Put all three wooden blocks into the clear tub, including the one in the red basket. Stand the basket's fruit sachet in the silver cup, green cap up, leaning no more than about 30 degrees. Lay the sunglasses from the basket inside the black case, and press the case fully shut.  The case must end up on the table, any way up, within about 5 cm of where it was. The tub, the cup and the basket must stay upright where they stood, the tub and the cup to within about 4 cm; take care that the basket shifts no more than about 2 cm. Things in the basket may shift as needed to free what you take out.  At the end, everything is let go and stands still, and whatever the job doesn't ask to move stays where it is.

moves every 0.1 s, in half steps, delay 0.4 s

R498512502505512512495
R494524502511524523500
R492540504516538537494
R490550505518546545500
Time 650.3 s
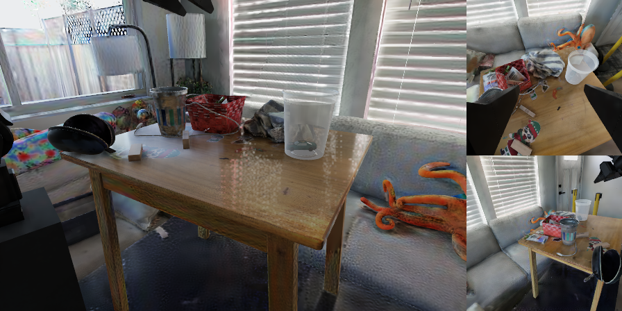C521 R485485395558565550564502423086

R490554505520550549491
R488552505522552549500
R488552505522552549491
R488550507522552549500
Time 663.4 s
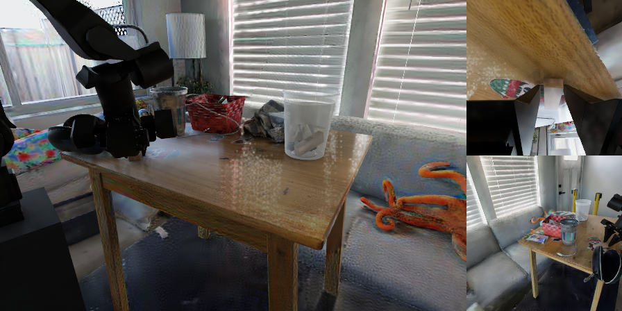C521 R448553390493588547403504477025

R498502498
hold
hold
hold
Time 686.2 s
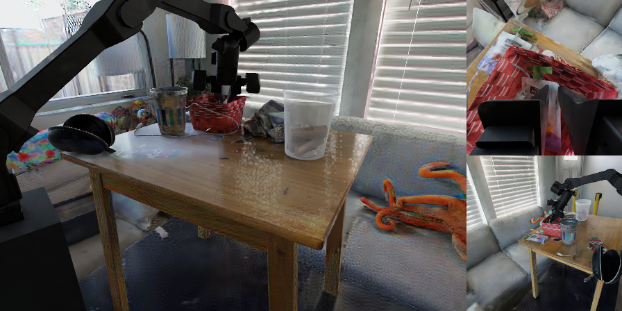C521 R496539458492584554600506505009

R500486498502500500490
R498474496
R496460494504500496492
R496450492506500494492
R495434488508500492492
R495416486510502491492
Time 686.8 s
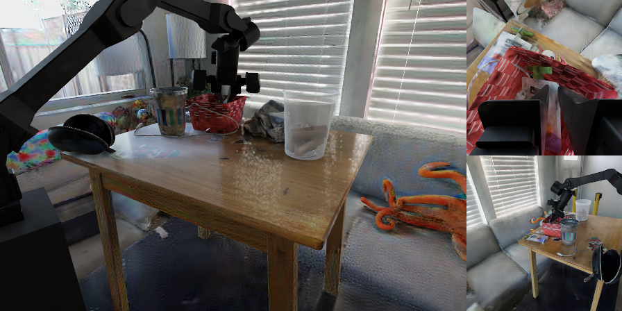C521 R496538458492584554600506505008

R483404483508504496492
R477400479506508502492
R469406476522516497492
R463412478539520490492
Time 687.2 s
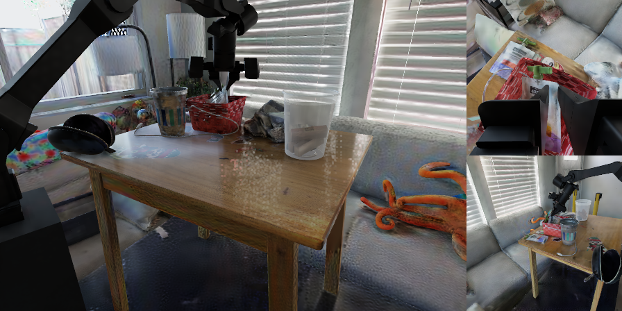C521 R495527456496581558600502505008

R457428476549520488492
R453440472551518491492
R448454463552514493492
R442466459552512493492
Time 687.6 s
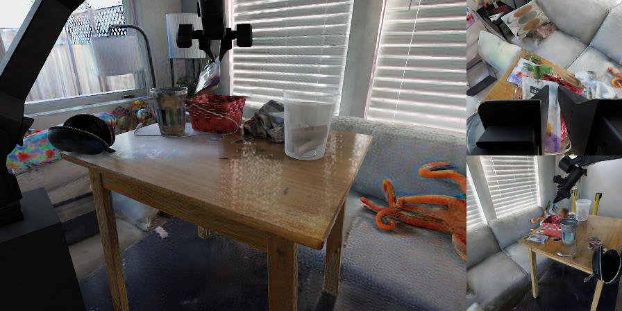C521 R490507452503574567600499497008

R436482453554508495492
R432490449556504495492
R435498445552506495492
R435498447548508494492
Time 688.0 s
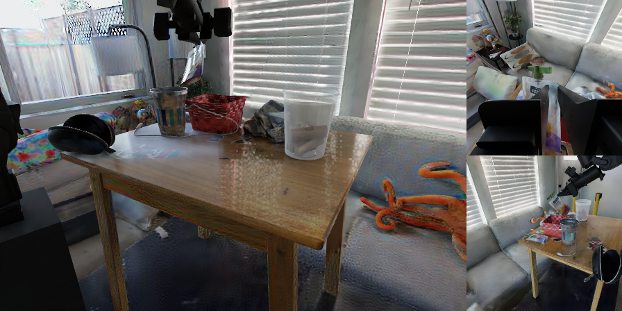C521 R481497446517546587599496483008

R452498460536508496492
R465498470524506495492
R485496485512504497493
R494496496
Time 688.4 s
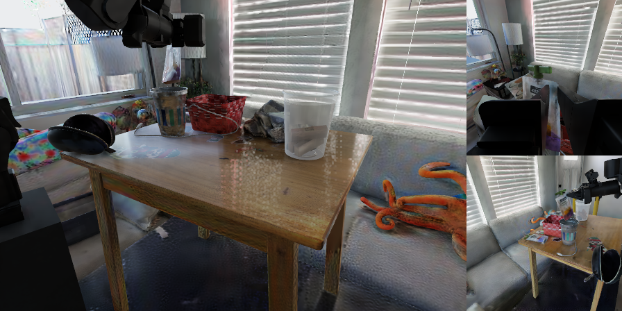C521 R467495436522511597598499478007

hold
hold
hold
hold
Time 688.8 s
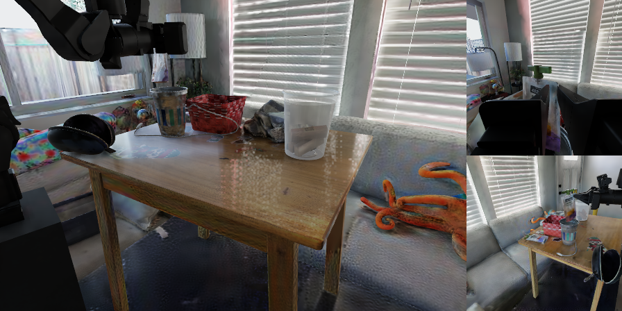C521 R461495431526496597597500474007

R502524496500498504493
R502552494500494508493
R500572494500494506493
R502574498
R502568500
R502560500
R500546500
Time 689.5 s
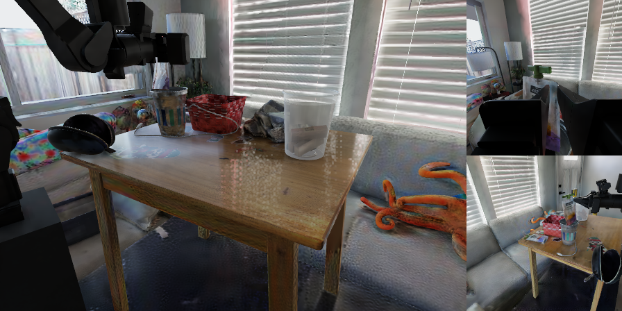C521 R461501430524497597597503476007

R500536500
R500528500
R502526500
R500516500498500502527
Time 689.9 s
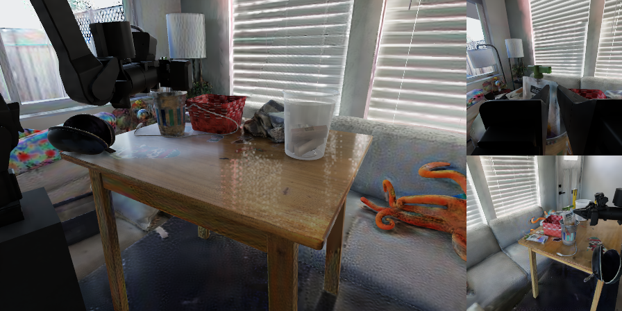C521 R461514430523496597597504477007

R500506498498500502527
R500502500500500500523
hold
hold
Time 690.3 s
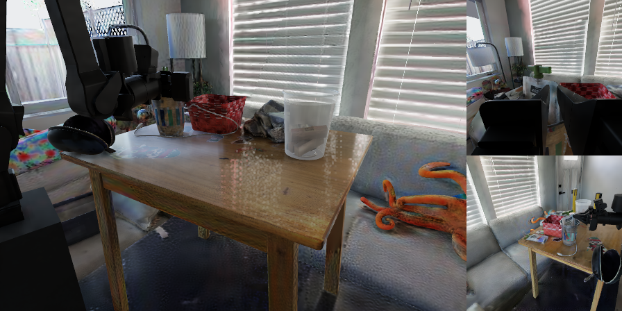C521 R462519430523496597597504477009

hold
hold
hold
hold
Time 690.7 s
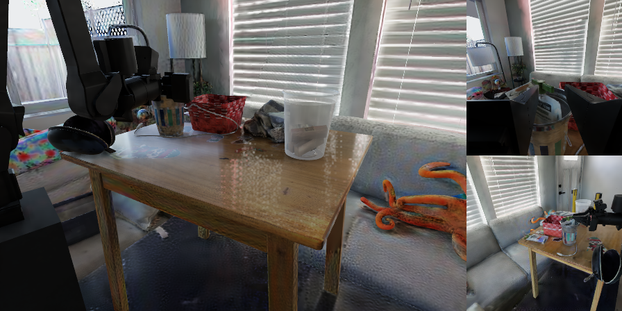C521 R462519430523497597597504477034

hold
hold
hold
hold
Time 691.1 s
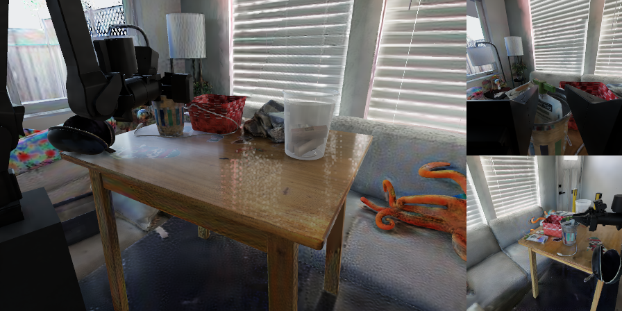C521 R462519430523497597597504477034

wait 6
R493496476
R488492451
R488454451
R490416465498500500500
R512418497477502483506
R533440520456504468506
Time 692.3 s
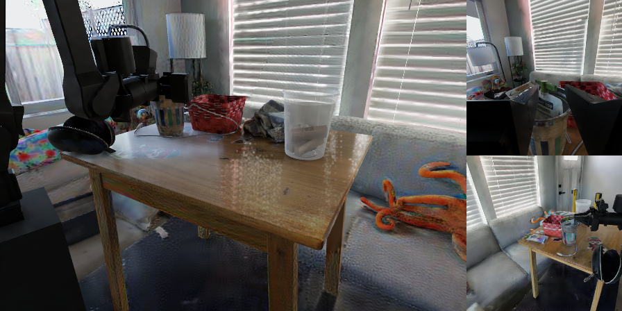C521 R461519427524497597597504477034

R541468530444496457511
R541492528440492459506
R543504528440484461510
R541506528442478463505
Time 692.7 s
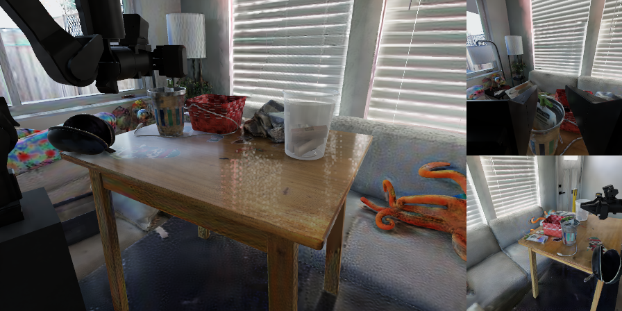C521 R462505423524505597597495476039

R541506528444472463511
R541508528446466465507
R545508530450460467512
R548508532451456470506
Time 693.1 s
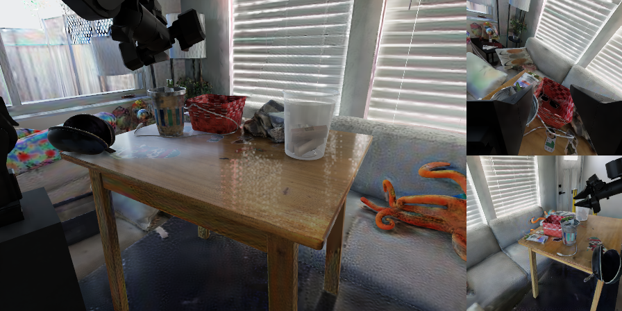C521 R470503429522538590592461494051

R548510532450460465512
R551510531448468461506
R553516531448474457512
R554524533448476457506
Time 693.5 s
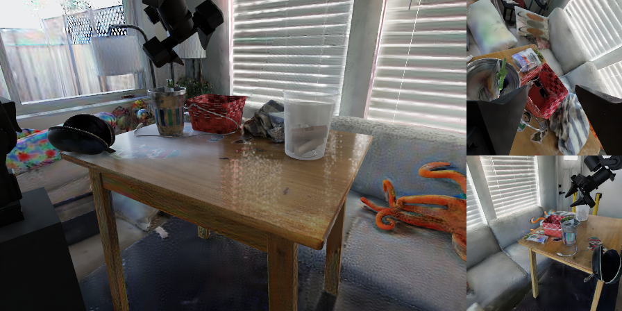C521 R479505435512565575577446534066

R554548535458480466508
R552572533469486474500
R537568524485494487500
R523552515494498496500
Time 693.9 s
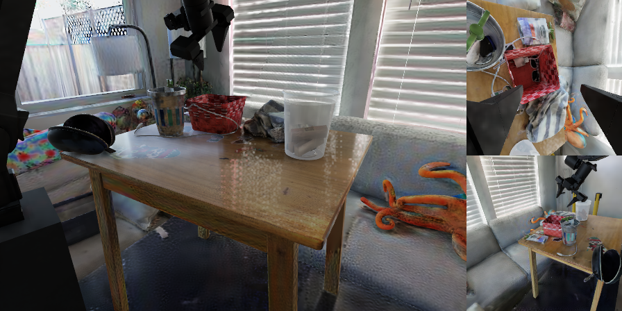C521 R490508442517584551551448569080

R510524506
R502508502
hold
hold
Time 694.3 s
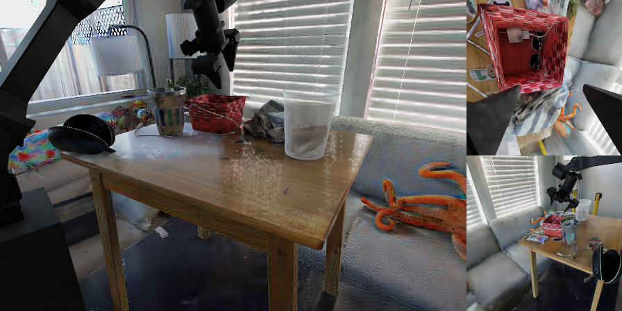C521 R498520448525590537536456582084

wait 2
R498502530510500499500
R493504560518498497500
R488506583524498497500
R487506593526498497500
R492522580520500499500
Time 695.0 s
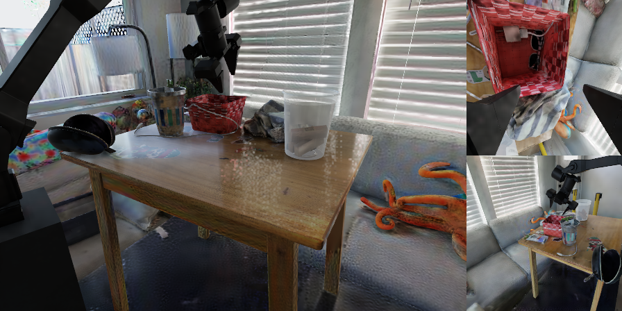C521 R499522449525589537536455582084

R497540560512500501500
R502558532502500502500
R503566516494500504500
R504556506492500504500
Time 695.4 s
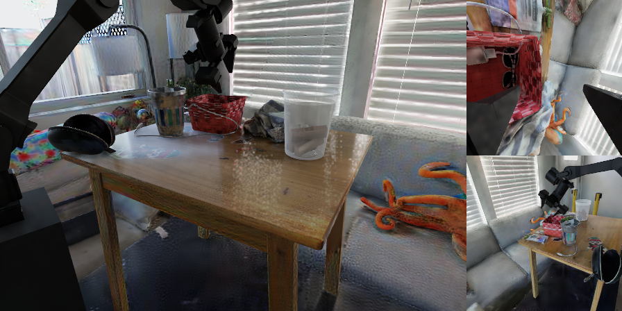C521 R497524465527582551535442574084

R502548504494500502500
R502538500496500502500
R500532500496500502500
R498526494494500504500
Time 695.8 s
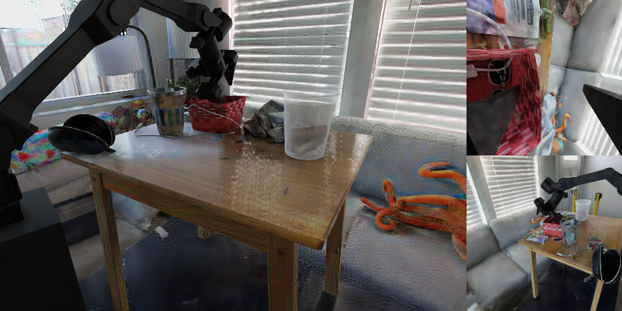C521 R497535471525582552536442574084

R494520492492500504500
R495510488492500504500
R493510484492500504500
R493508482492500504500
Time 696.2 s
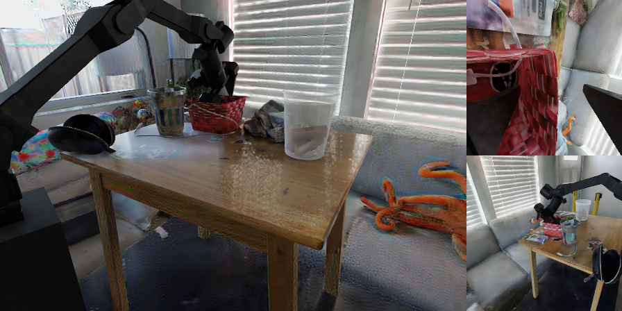C521 R497543471524584549537445575084

R493506482492500504500
R496494494498500500500
R502486504504500498500
R504464508508500494500
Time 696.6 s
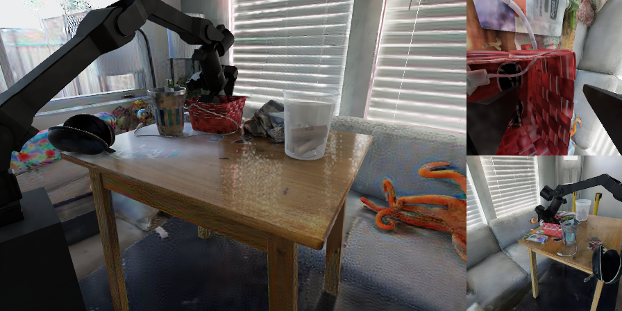C521 R495545469522587545538450578084

R504448508510500495500
R502442498508502496494
R503442488506502498494
R502466468498504504477
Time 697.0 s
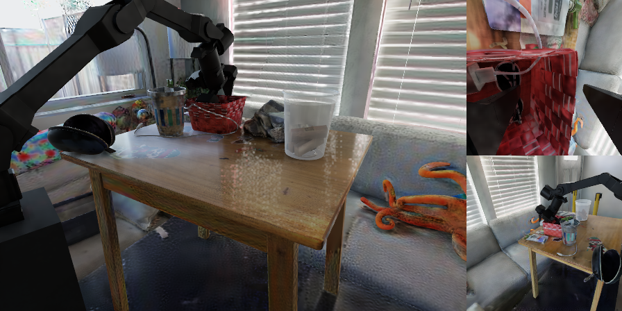C521 R495543468522587544538451578084

R502484454492506508485
R503496446487508511472
R505494446487508511489
R502494456490506507479
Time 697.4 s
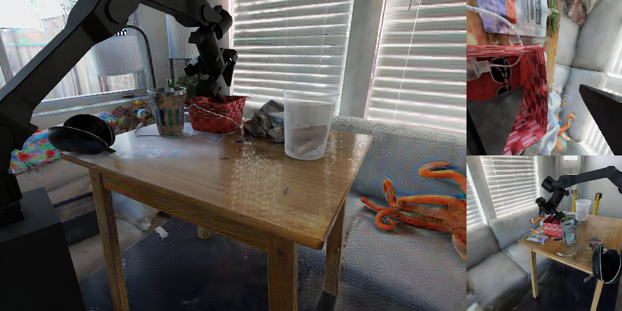C521 R496532467524584548537446575071

R502496466492504506500
R501498484496502504494
R500500494498502502506
hold
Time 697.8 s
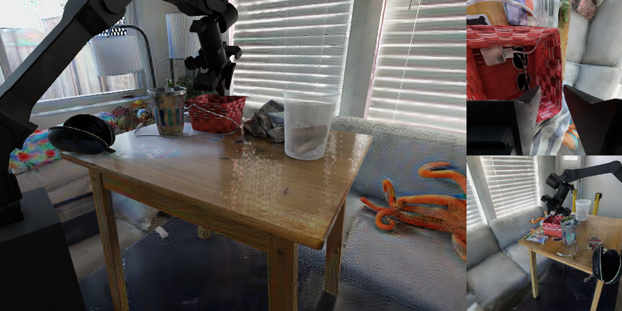C521 R497530457521589541545455577034

hold
hold
hold
R506522508498494498489
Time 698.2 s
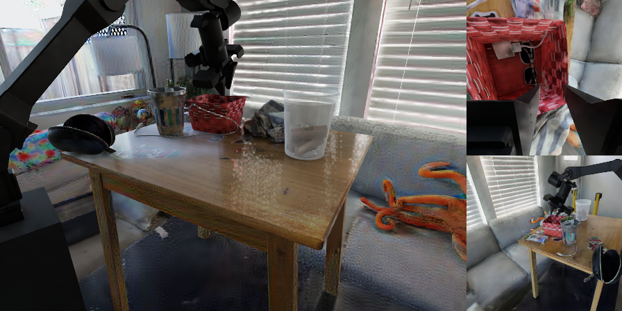C521 R497529454520590538547457577031

R513544519498490496489
R515552521498488494490
R513550519498490494495
R507538510498494498500
R502532504496498502500
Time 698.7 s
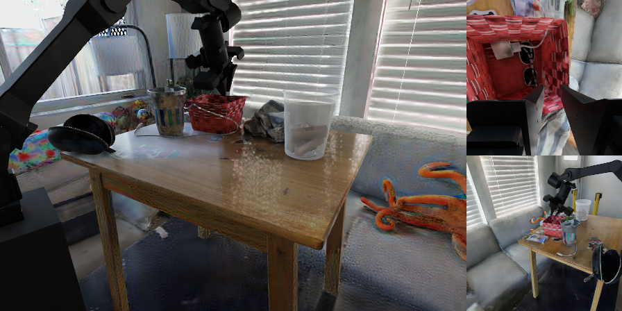C521 R498532455519591538545458578018

R498524498
R496524496
R498520496
R498516498
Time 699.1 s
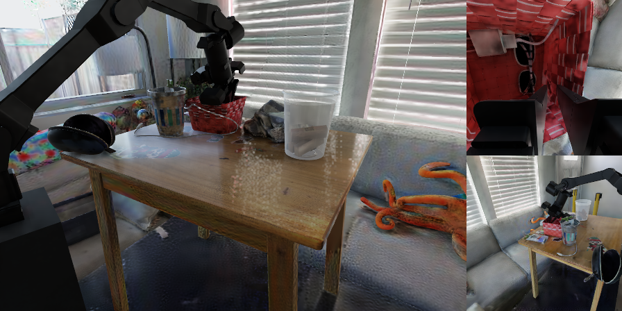C521 R500541457519591538539458582012

R498518498
R498518498
R496518498
R498518498
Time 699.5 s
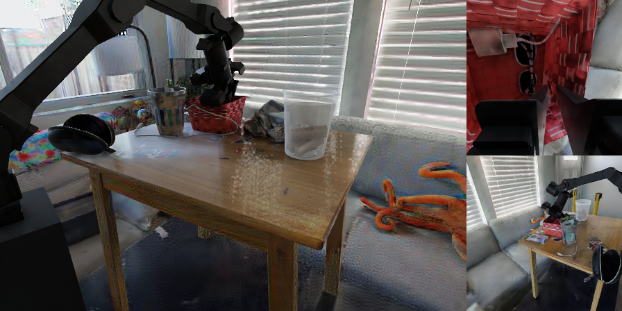C521 R500541457520590539539456581011

R498516498
R498516498
R498520496
R498520496
R493522490494500506508
R491524484488498507508
R489526477486498507515
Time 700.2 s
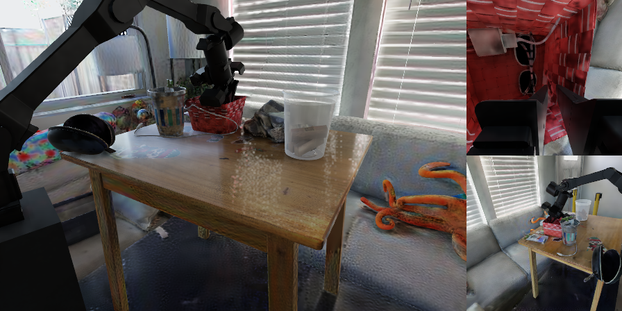C521 R500541457520590539539457581011

R489524477486500507508
R491524482488500505514
R493524484490500505507
R491526484490500505509
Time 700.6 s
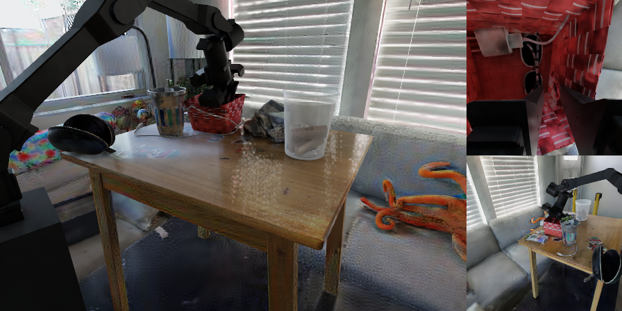C521 R499543455518592535540461583022

R491524484492500506500
R493528486494500504500
R493532488
R494526492
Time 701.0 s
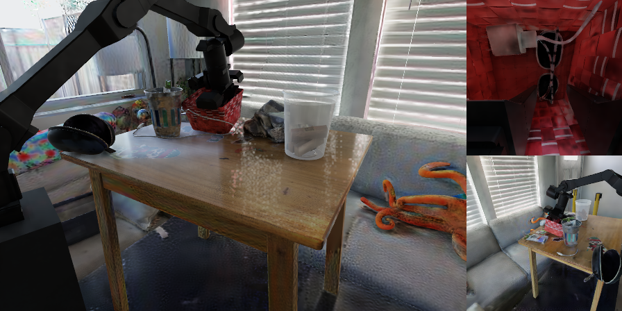C521 R497546452515595528541469586039

R494522494
R494522496
R494524494496500504500
R496522494496500504500
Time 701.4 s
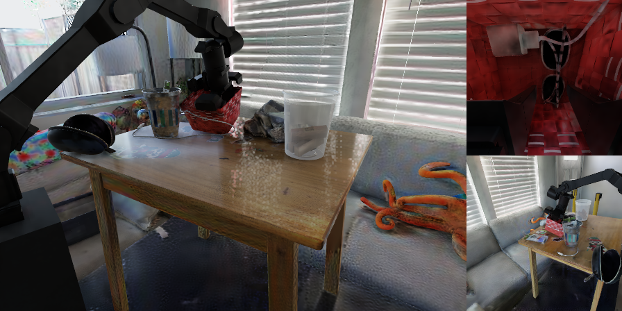C521 R497546450515595527541469586040

R496522494496500504500
R496522494496500504500
R494522494496500504500
R496522494494500504500
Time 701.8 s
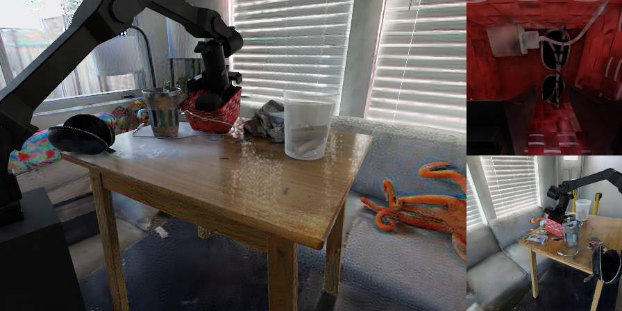C521 R497546450516595527541469586040

R494524494494498506500
R494522496
R494522492
R494522494
R496524494
R494522496
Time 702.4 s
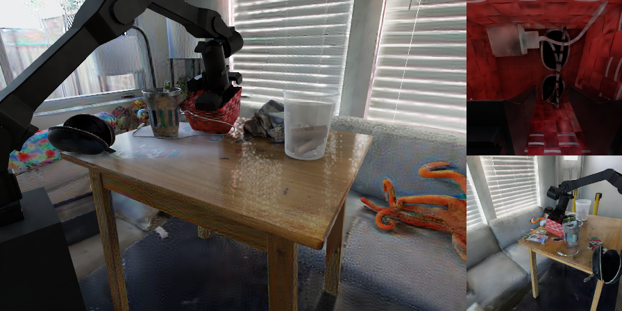C521 R497546451515595527541469586040

R494522494496500504495
R494522494496500504495
R496522494498500504492
R496522494496500504492
R494522494496500504492
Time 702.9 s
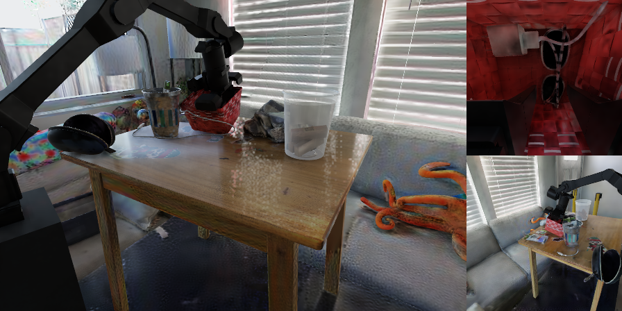C521 R497547451515595527541469586040

R494522494496500504492
R496522492496500504492
R496524494496500504492
R494522494496500504492
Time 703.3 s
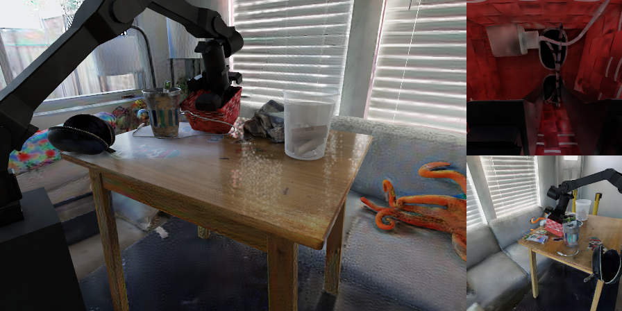C521 R497546450515595527541469586023

R494522494496500504495
R496514496496500504495
R500506498498500502506
R500502504
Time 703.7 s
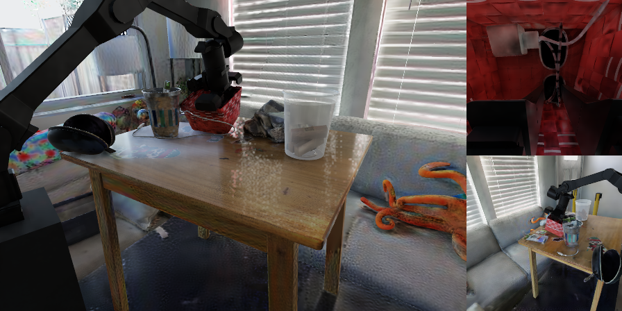C521 R497546450515595527541469586021

R502502506
R503498512502500500500
R507494514506500498500
R507492516508500496500
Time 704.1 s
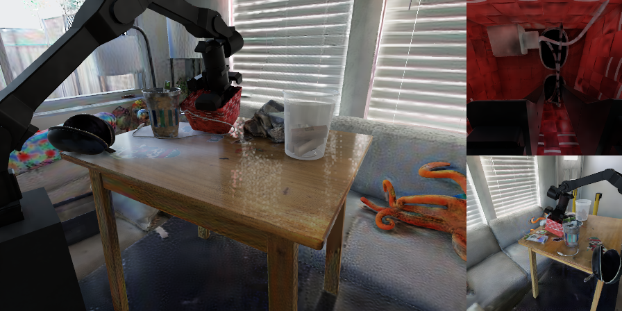C521 R497546450515595527541469586020

R505490516508500496500
R505486510504502492500
R506482504499504486500
R504476498493510478500
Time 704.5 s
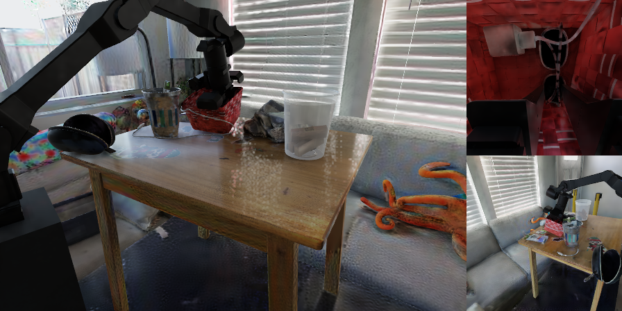C521 R498546452515595528541468585020

R506468492489514471500
R507466486487514473500
R509462484487512475500
R507450484497506486500
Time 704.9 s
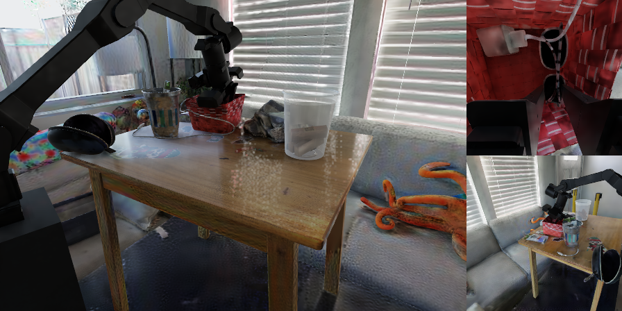C521 R499543454523593529540464584020

R503436486504500494500
R497426488512496499500
R493424488516494497500
R473418483510496501500
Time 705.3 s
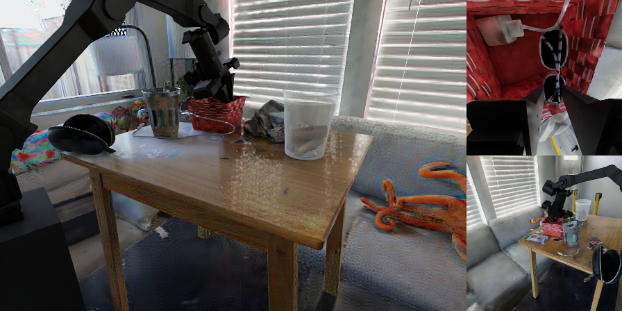C521 R500536452541589519540464584021

R453414480
R418432468496496510500
R392460461491494516500
R374488454487492521500
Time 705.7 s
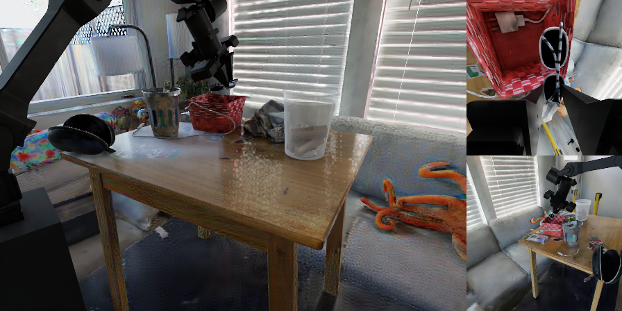C521 R500521449542587527538456581021

R368500451485490523500
R366506449485490523500
R366506451485490523500
R366506449485492521500
